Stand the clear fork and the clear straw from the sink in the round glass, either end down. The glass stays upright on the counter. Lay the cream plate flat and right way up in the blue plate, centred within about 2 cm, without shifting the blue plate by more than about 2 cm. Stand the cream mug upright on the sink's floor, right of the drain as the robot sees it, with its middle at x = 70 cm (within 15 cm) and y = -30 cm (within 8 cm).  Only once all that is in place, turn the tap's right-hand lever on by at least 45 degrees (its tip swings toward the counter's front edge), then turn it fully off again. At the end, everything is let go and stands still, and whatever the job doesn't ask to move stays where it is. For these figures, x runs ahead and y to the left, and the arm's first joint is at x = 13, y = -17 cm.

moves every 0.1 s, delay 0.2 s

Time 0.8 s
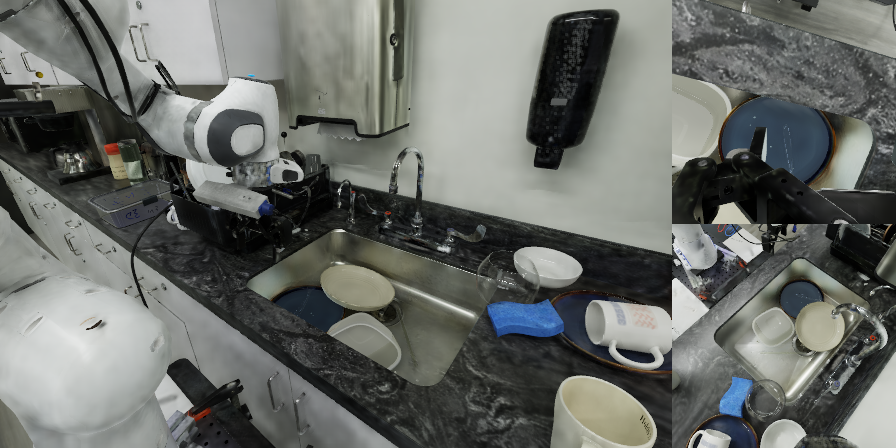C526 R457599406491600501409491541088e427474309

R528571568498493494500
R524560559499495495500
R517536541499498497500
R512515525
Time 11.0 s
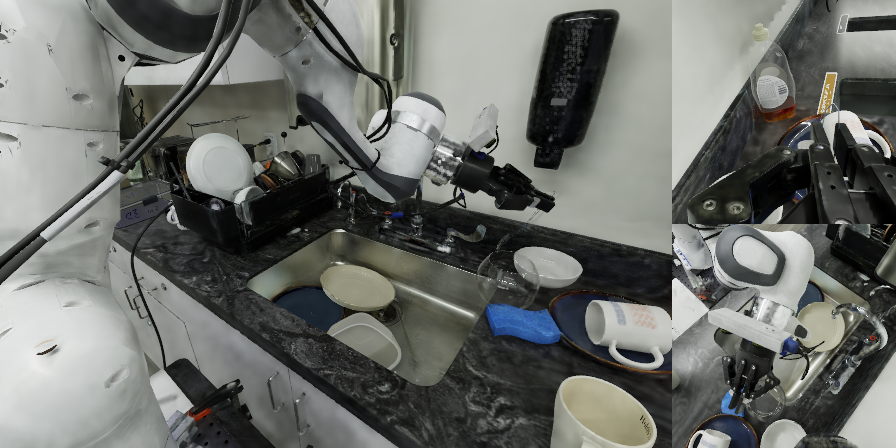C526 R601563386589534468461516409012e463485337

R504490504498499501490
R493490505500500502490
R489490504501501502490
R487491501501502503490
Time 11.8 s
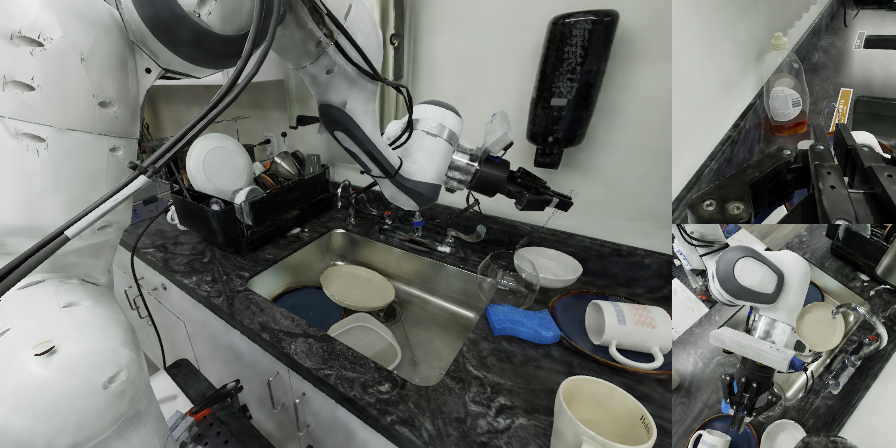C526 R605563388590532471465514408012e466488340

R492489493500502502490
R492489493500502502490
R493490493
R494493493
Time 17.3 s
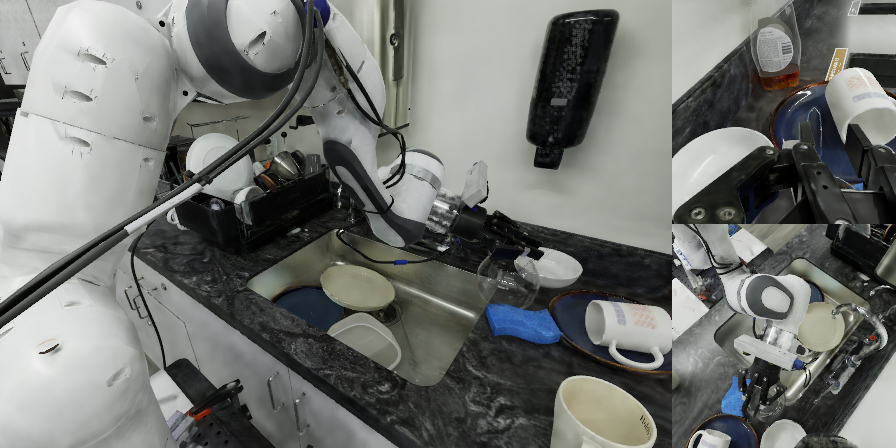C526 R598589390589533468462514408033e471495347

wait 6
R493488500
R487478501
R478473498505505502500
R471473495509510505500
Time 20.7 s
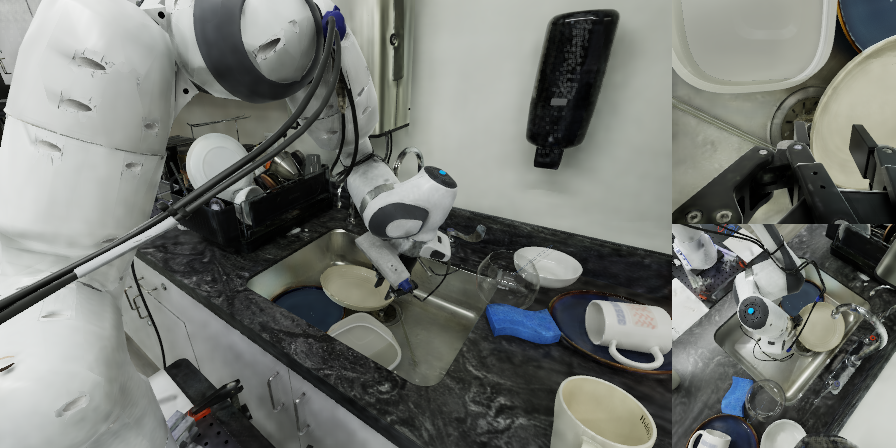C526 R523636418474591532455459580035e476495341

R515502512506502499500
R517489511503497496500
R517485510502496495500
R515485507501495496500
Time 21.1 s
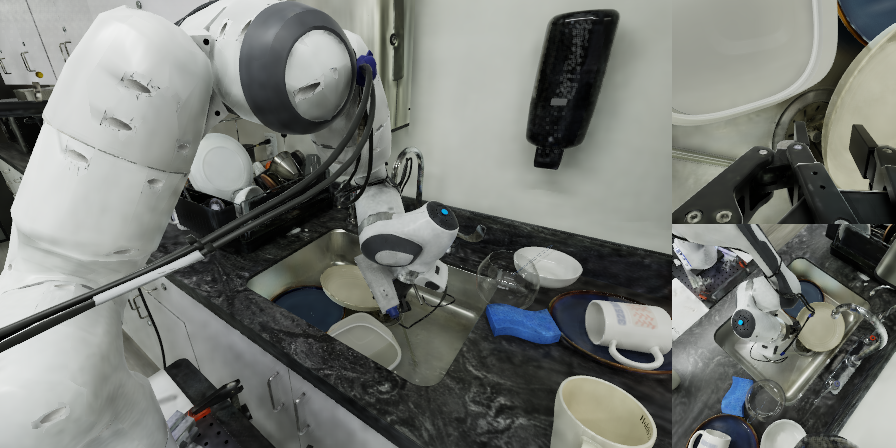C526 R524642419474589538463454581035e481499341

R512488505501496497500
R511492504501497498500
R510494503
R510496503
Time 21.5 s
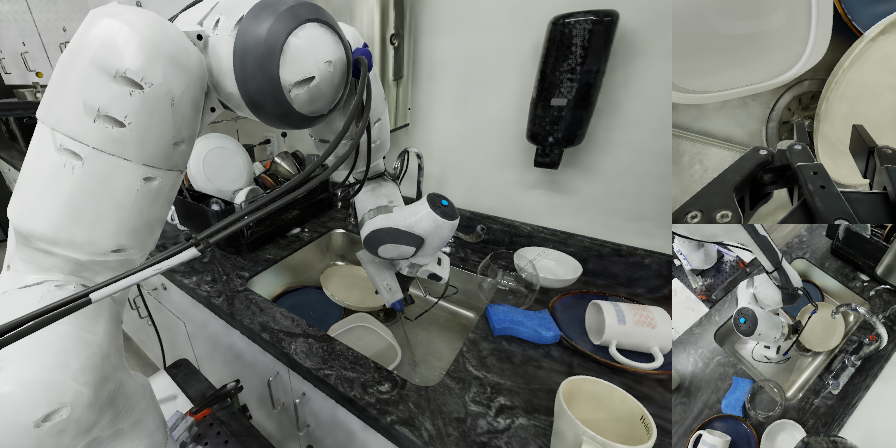C526 R525639420475589537459456580035e481498341

R510496503
R510496503
R508497503
R506498503
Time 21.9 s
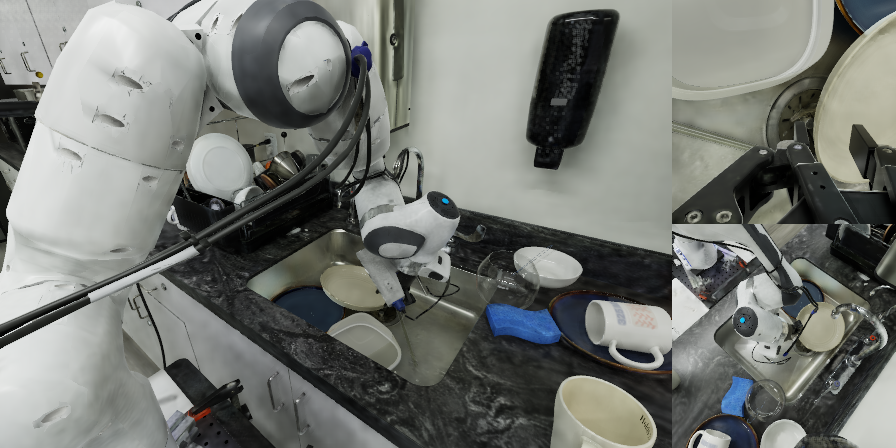C526 R526639420475590537458456579035e480498340

R503500502
R501501502
R500502501
R500502500
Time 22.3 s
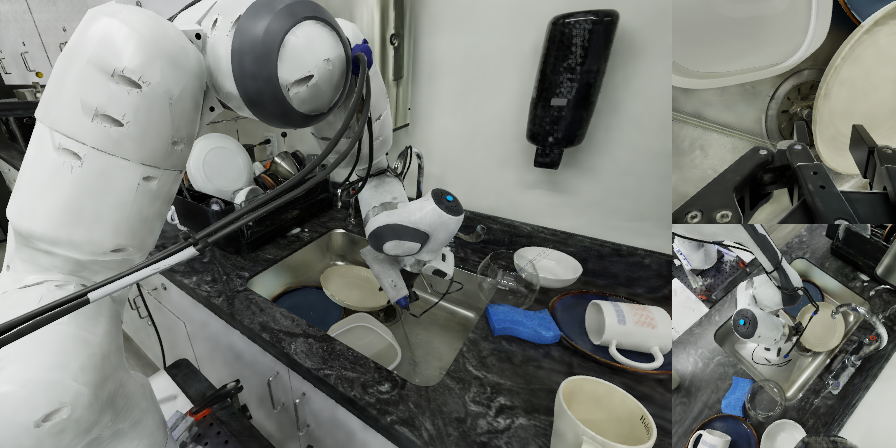C526 R527638421476589538458455579035e480498340

R500503500
R500503500
R500502500
R501502501
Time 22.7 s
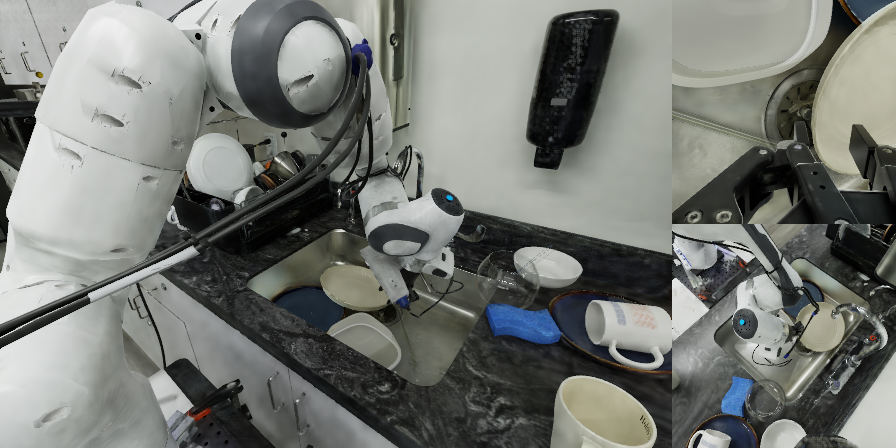C526 R527638421476589538457455579035e481498340

hold
hold
hold
hold
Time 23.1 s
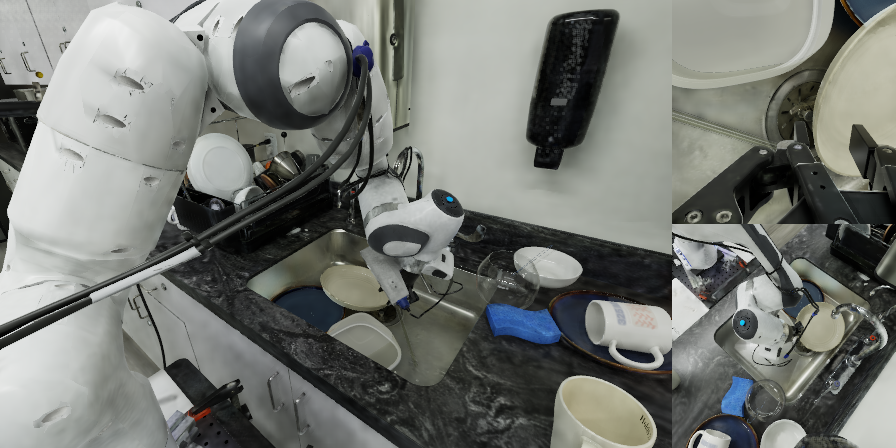C526 R527638421475589537457455579035e481498341

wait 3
R498508503
R496516506501501501500
R495522509
R495526512503501501500
R496525514503501500500
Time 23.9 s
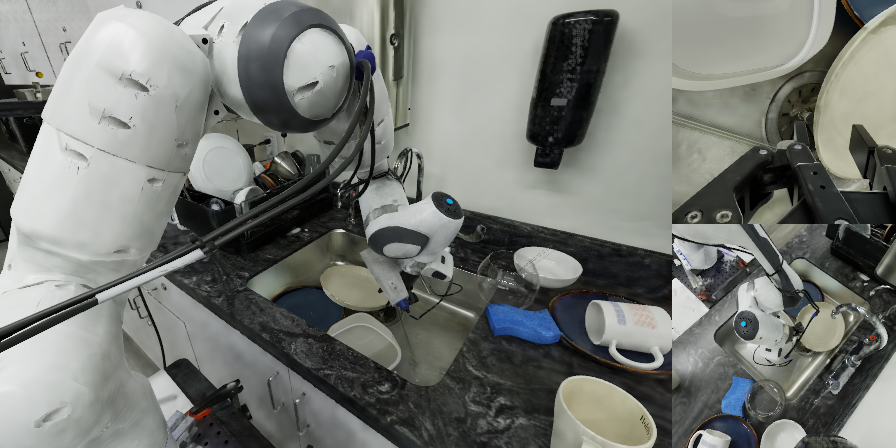C526 R526641421474589537458455579035e482500342

R497522514503501499500
R498519515502502499500
R497517515502502499500
R497515514502502499500
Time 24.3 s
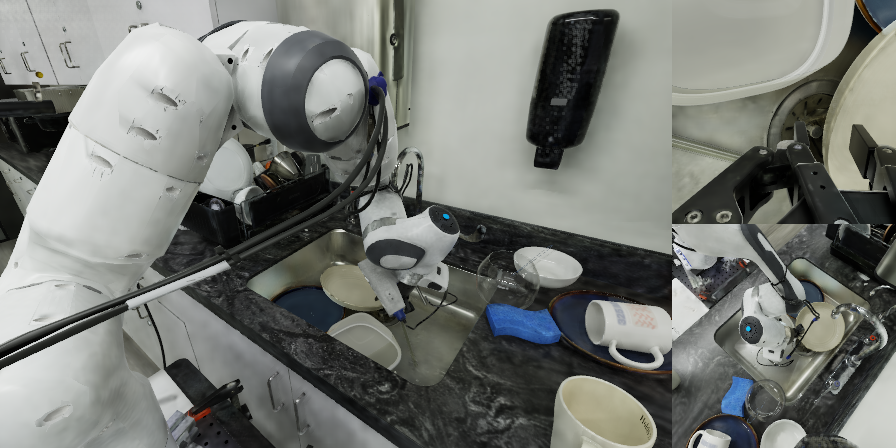C526 R525648423473589537457454578035e485505344

R497514514502502499500
R499509511502502499500
R500505509502502499500
R501501507502502499500
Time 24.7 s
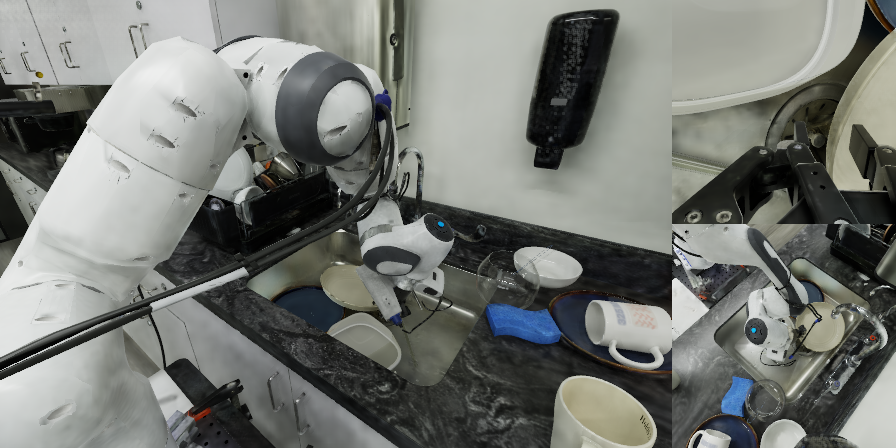C526 R523653425473589537457454578035e487508346

R501499506502502499500
R501498505502502499464
R500498504502502499464
R500499502501501499467
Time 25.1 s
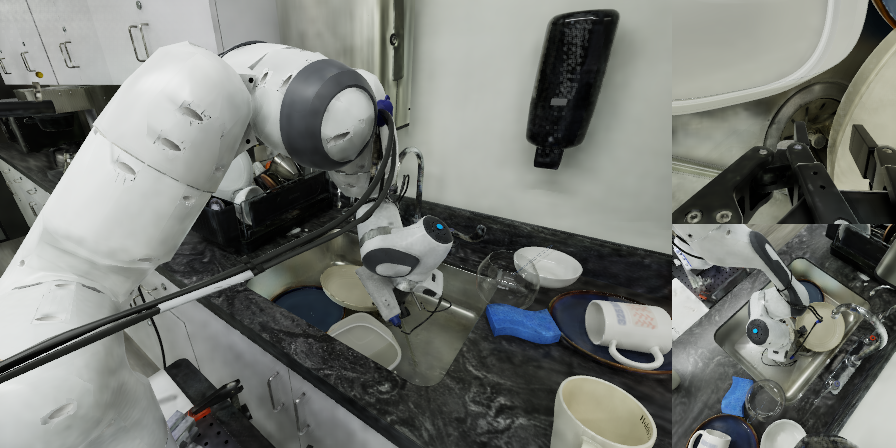C526 R524653426474588538458454578033e487509346

R499500499500501500477
R499500498500500500486
R499500497500500500495
R499499498500500500495
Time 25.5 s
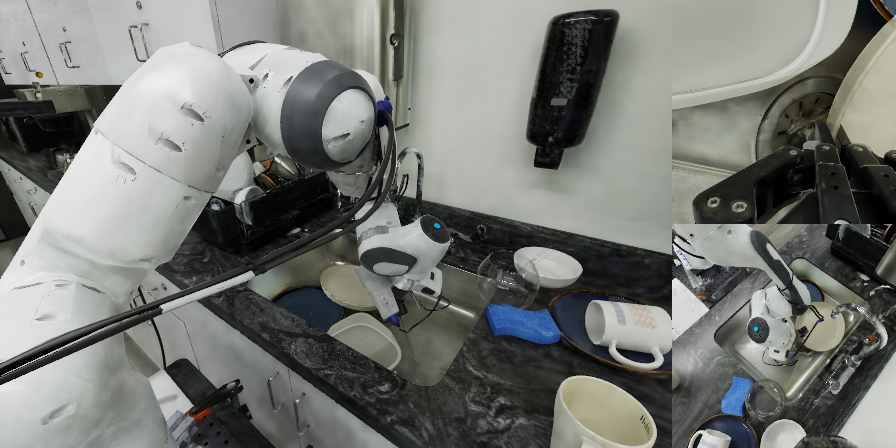C526 R524653428475588539458453578005e487509346

R499499498500500500495
R498499498
R498499499
R498499499
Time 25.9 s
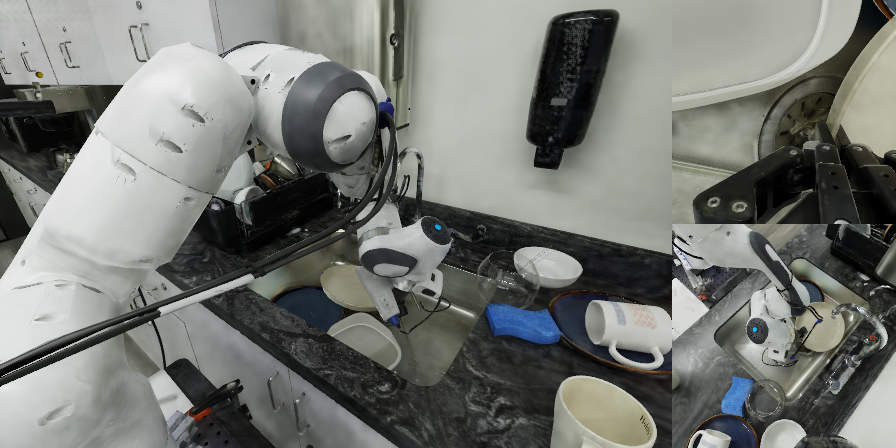C526 R524653427475588540459453578005e487509346

R498499499
R499499499
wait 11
R499487500500499500495
R498475500
R490470499502488499495
R482469497504477499495
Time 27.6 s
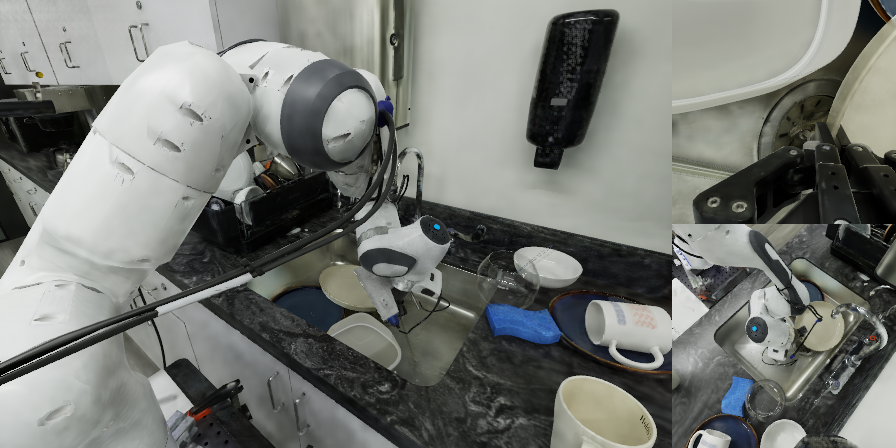C526 R524652427475588540458453578005e486508345

R470472496507463498495
R463477494508453497495
R459485495509449495495
R458491498509448493495
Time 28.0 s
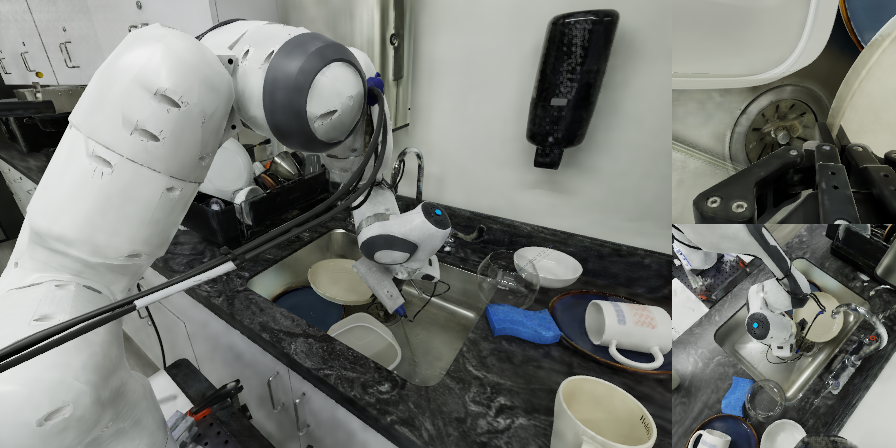C526 R517644427467587536435451558005e484503344

R460498501509452492495
R463501503509456491495
R474502502506469494495
R485501500503481496495
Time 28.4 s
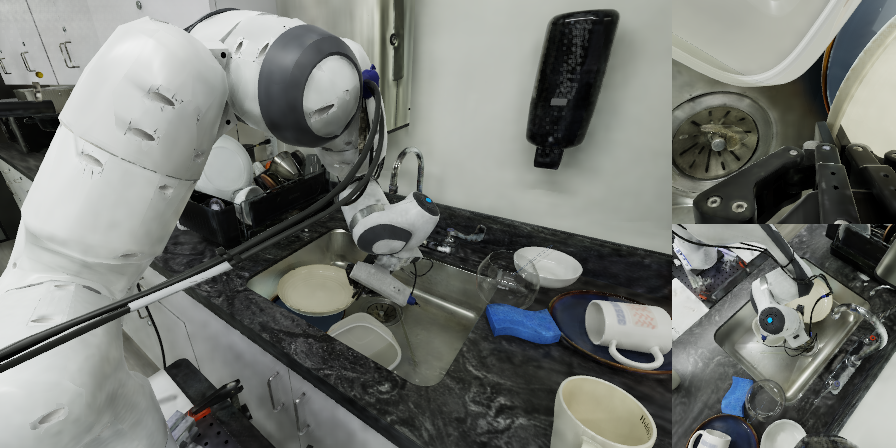C526 R504643428459587526412454514005e483502343

R498500499500493499495
R506499498499500500495
R509498497498503501495
R510498497498505501495
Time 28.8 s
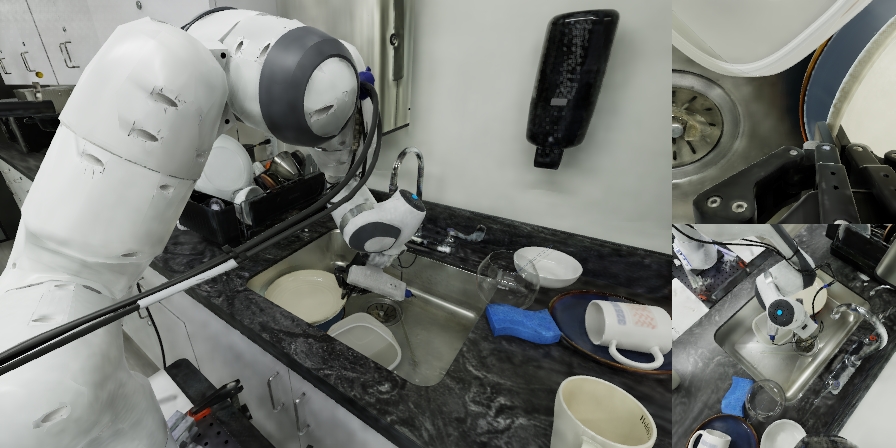C526 R500643428458588523410456500005e482502344

R509498498498505501495
R507498499498504501495
R505498501498504501495
R504498501498503501495
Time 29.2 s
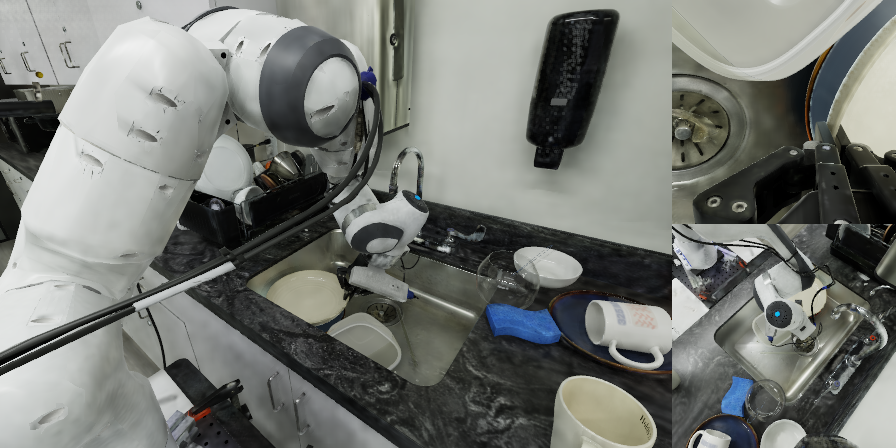C526 R502643427458588524410456502005e482502343

R503498501498503501495
R503498501498503501495
R503498501498503501495
R503498501
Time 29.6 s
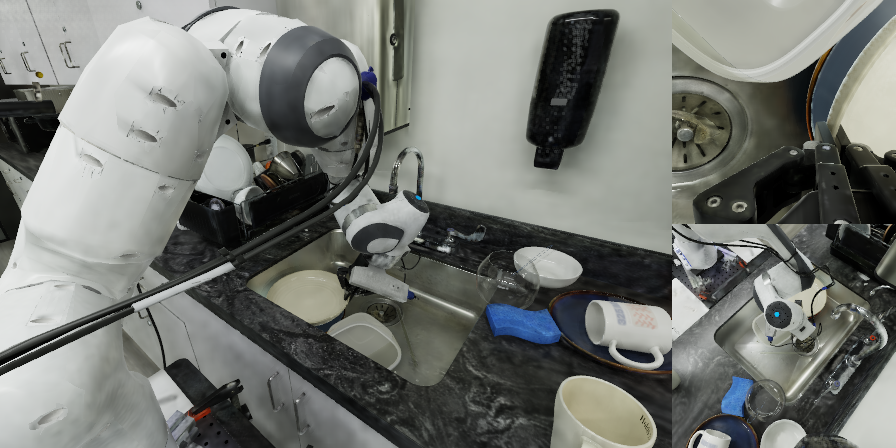C526 R502643427458588524410456503005e483502343

R502498502
R501499502
hold
hold
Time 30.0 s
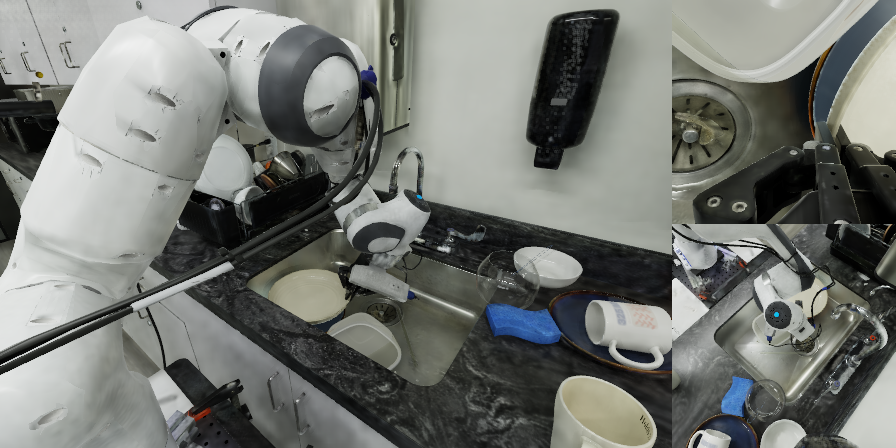C526 R503643427458588524411456506005e482502343

hold
hold
hold
hold
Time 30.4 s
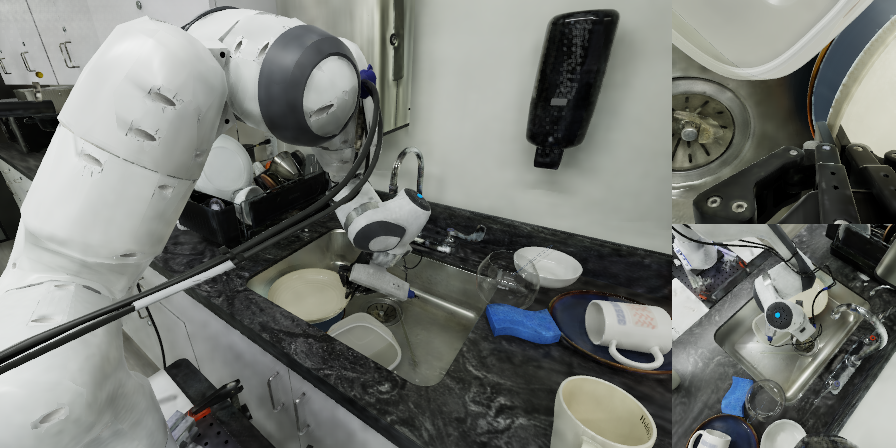C526 R503642427458588523411455506005e482502344

hold
R496509501
R492517502500499498495
R490522502
R491525502500500497495
R494525501500500497495
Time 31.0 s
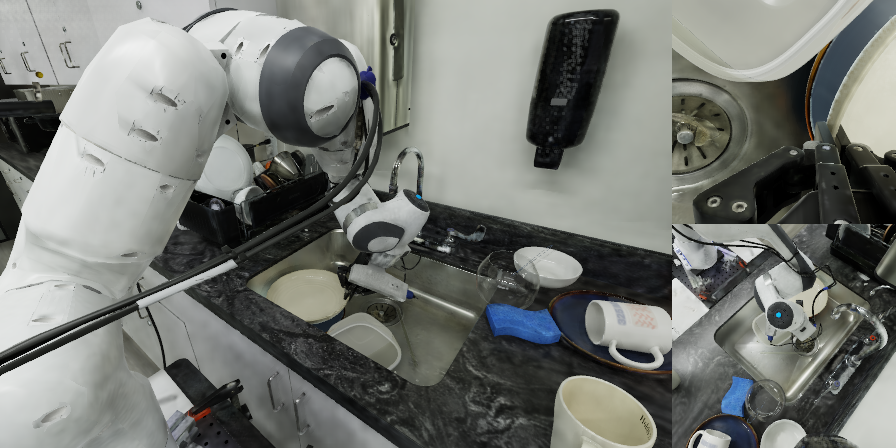C526 R501644428457588523411455505005e483503345

R496522500
R499516499
R501511500
R501507500
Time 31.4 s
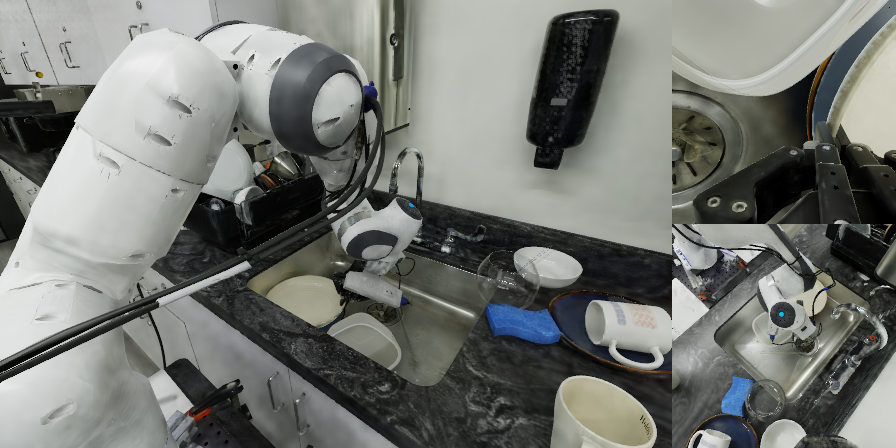C526 R499649428458588522411456506005e483505347

R501506501
R501505501501500497520
R501505501501500497520
R500505500501500498519
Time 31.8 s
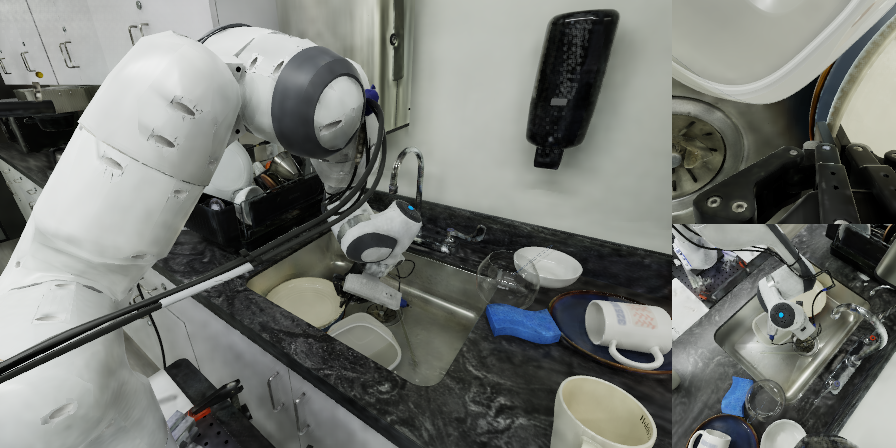C526 R499650428458588522410456506005e484505347

R499504499501500499510
R499503498
R499502499
hold
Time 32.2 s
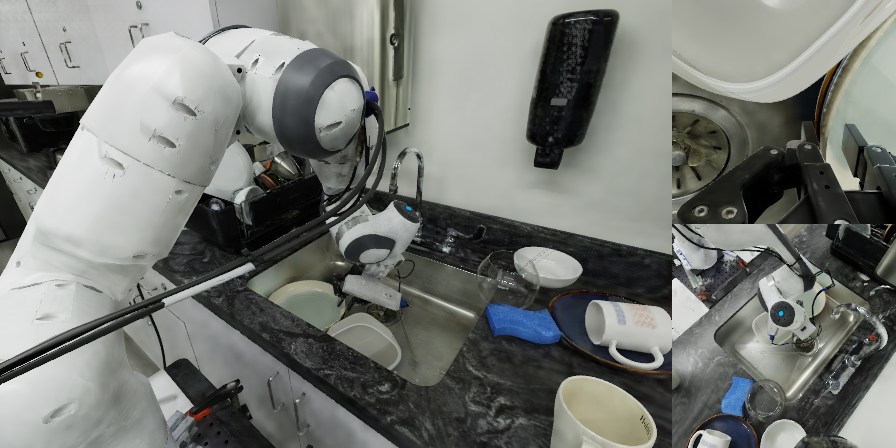C526 R499651428460589523410458506025e484506347

hold
hold
hold
hold
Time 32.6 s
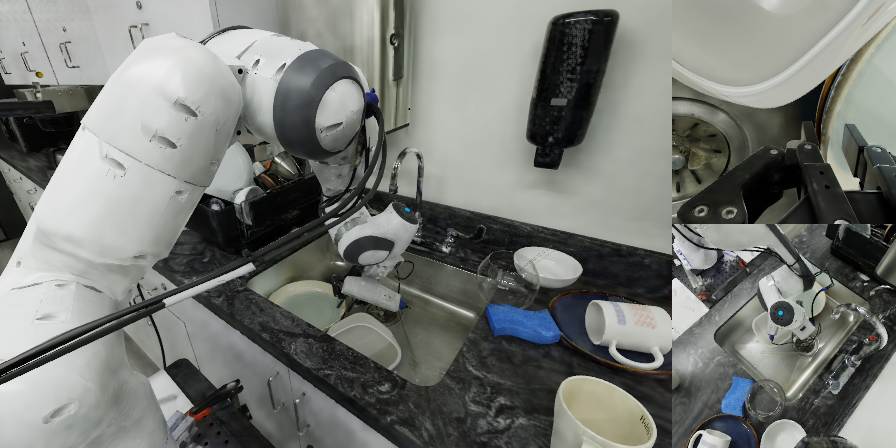C526 R499652428460589523410458506025e484506347

hold
hold
hold
hold
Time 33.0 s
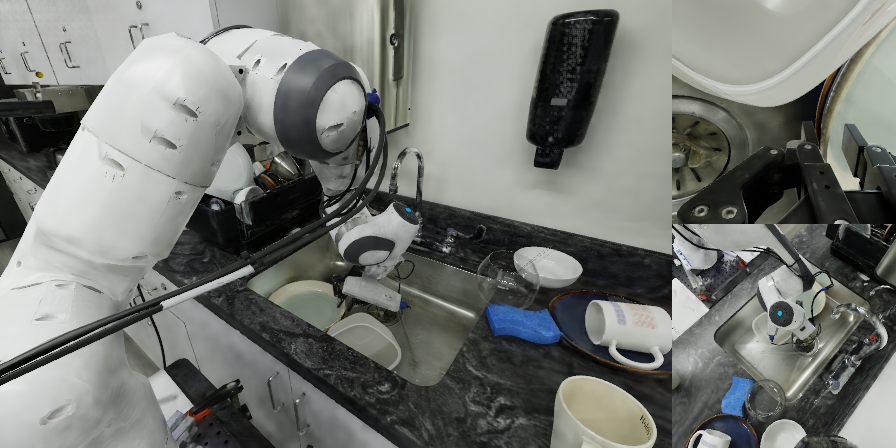C526 R499651428460589523410458505025e484506346

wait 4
R505488497
R511476494
R519464490498504501500
R523455486497508503500
R528452482493523507500
R531453480489538510500
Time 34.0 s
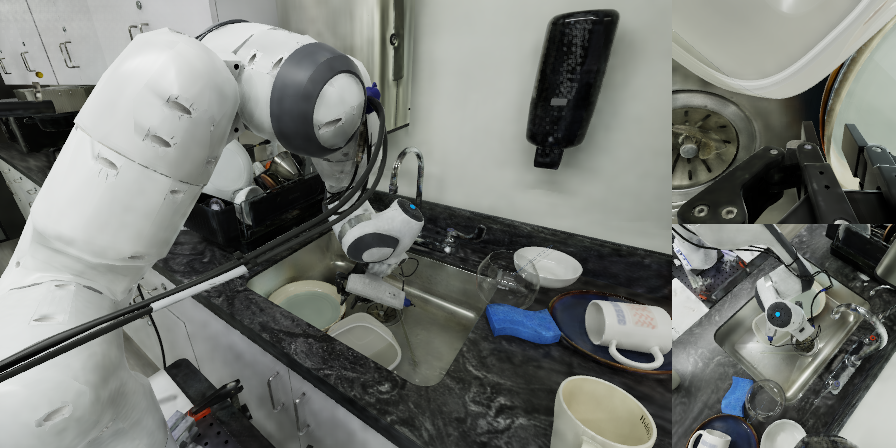C526 R504646427460589524410458507025e483503344

R535453478486551514500
R537452475484557516500
R537452474483560517500
R536452474484562517500
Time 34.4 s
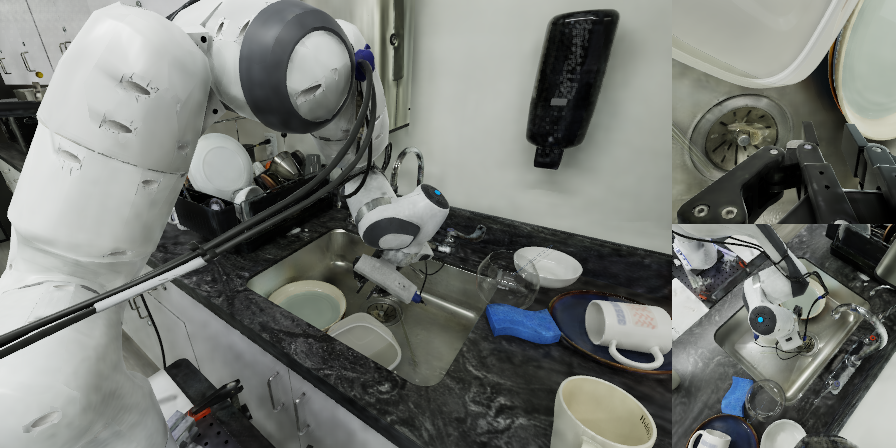C526 R516635422464588532426452548025e480497339

R531457474484562517500
R527463473484562517500
R521472472484562518500
R517479471485563518500
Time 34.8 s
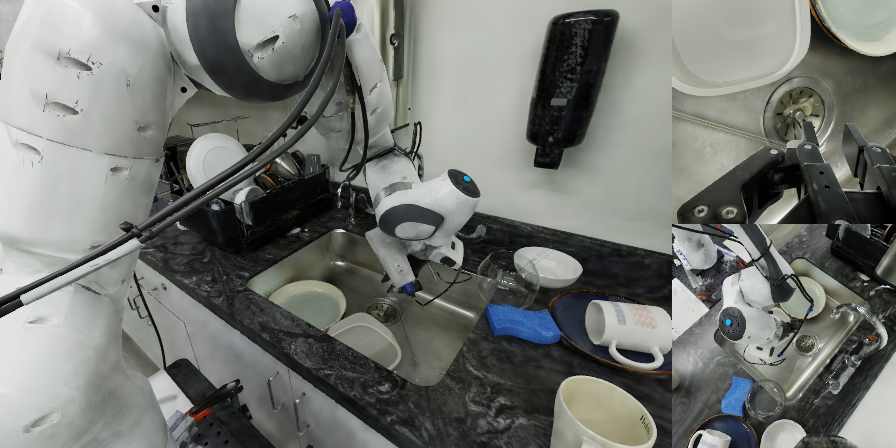C526 R530624414473588538477456587025e475491335

R514489469486563518500
R512496468486563517500
R508505465486563517500
R505511464486563517500
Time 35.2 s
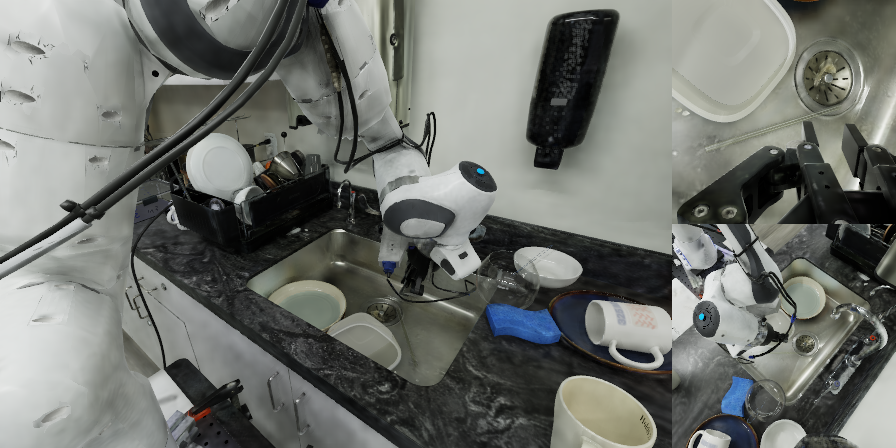C526 R537622404481590538540472587025e471488333

R502516464486563516500
R500519464486562516500
R499517467488558514500
R500516471489553513500
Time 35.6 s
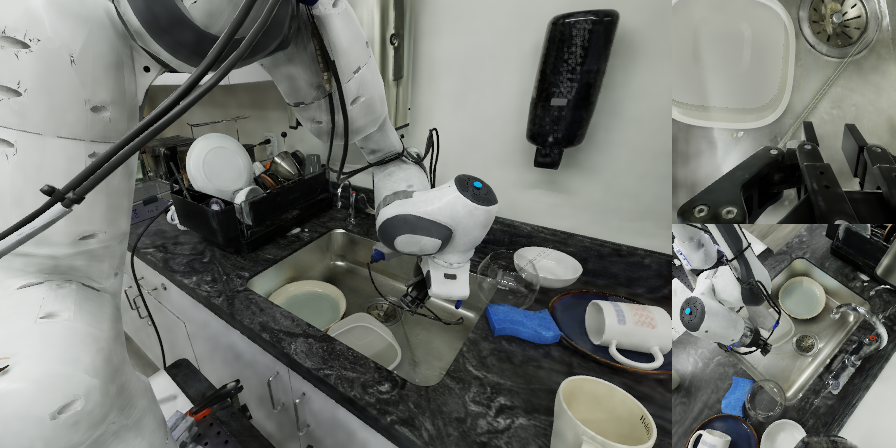C526 R539628391489594533587493549025e470487333

R501512479492542510500
R502508486494532508500
R502503495497520504500
R502499501499511502500
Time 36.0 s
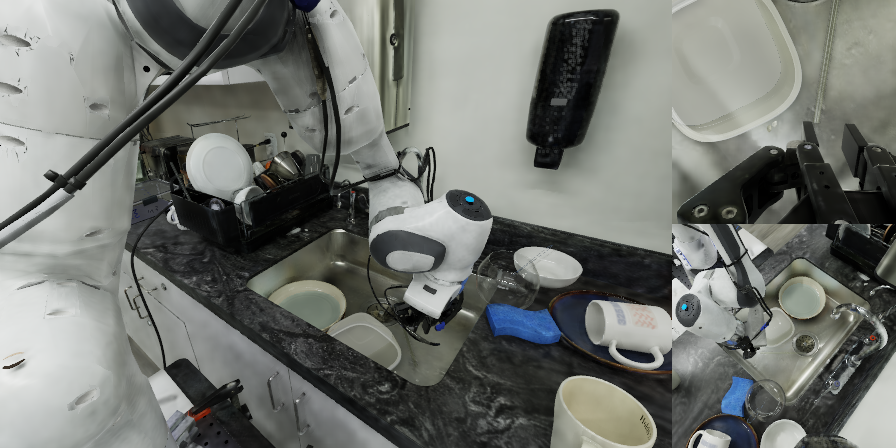C526 R539633383491596527599507508025e469487335

R501496505500504500500
R500494507501500499500
R501494507501499499500
R501494507502498499500
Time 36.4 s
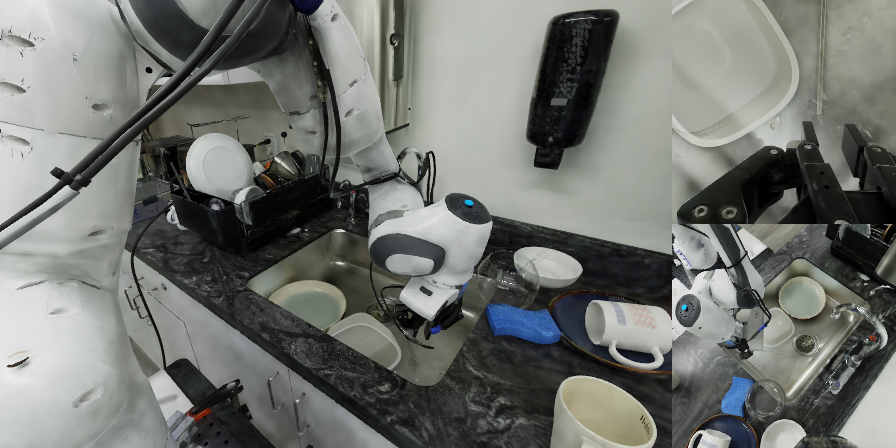C526 R540634382492596527600508503025e470488335

R501494506
R502494505
R502494505
R502494505
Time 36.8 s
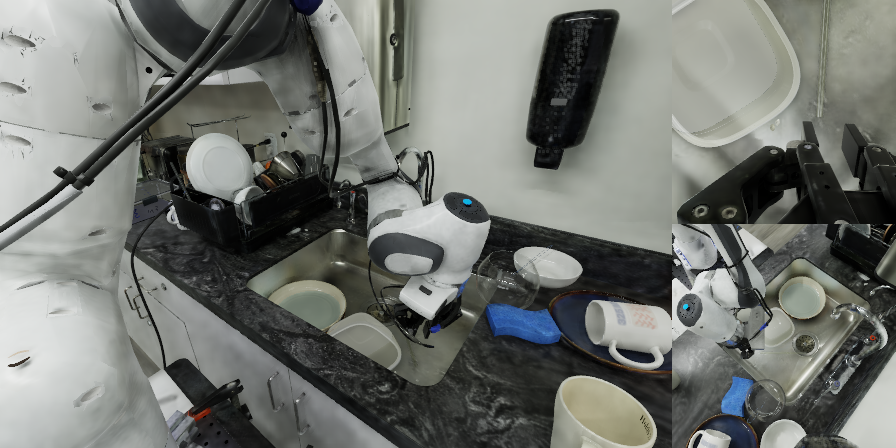C526 R539634383492596527600507505025e469488335

R502494505
R502494505
R501494504
R501496503
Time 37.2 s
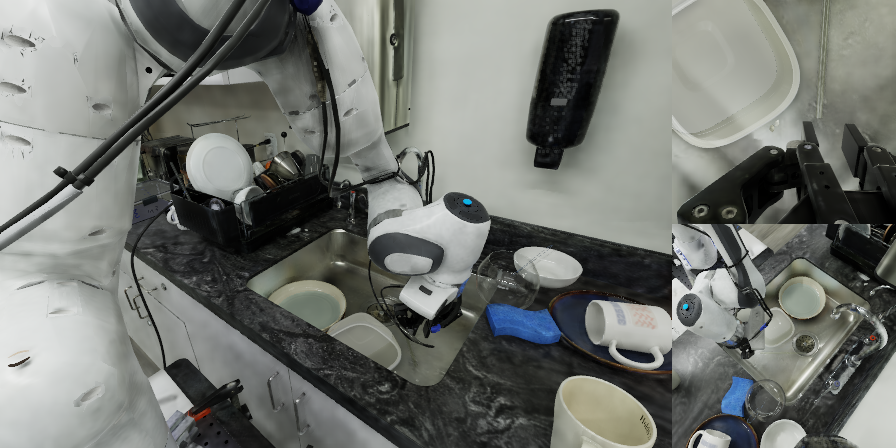C526 R539634383492596527600507505025e469487335

R500497501
hold
hold
hold
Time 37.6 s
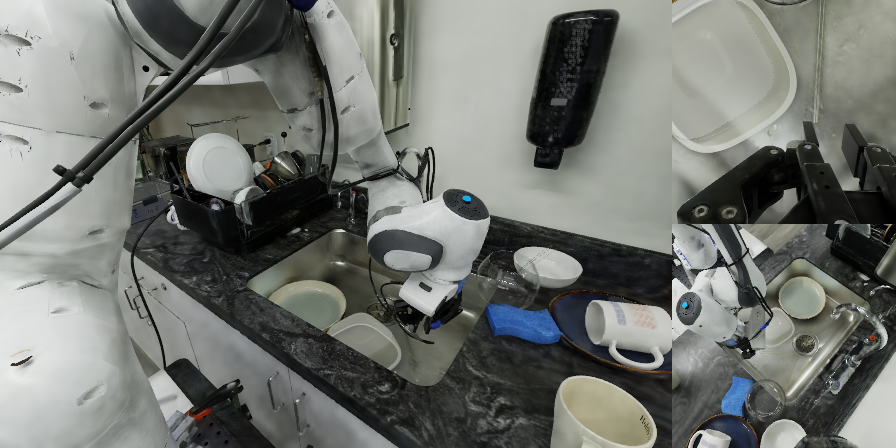C526 R540632384493596528600506505025e469487335

hold
hold
hold
hold
hold
